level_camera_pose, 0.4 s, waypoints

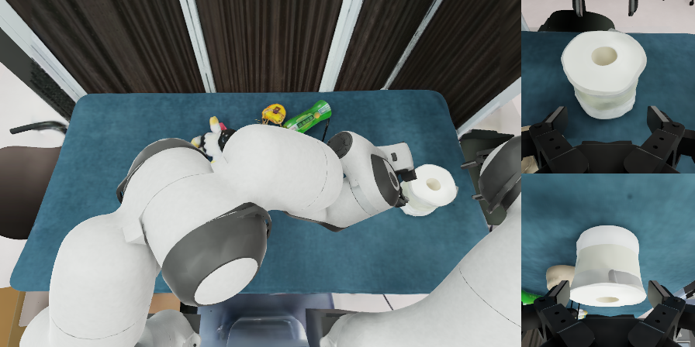R 576 736 303, -71 71 -2, 3 0 -100, 85. L 383 735 294, 71 71 2, 3 -1 -100, 85. Camera 861, -1 91 41, 100 2 0
R644684326429571498503500400085 L596684324571571502503499400085

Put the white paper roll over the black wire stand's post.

R637694326429571497503500400085 L605694325571571502503499400085
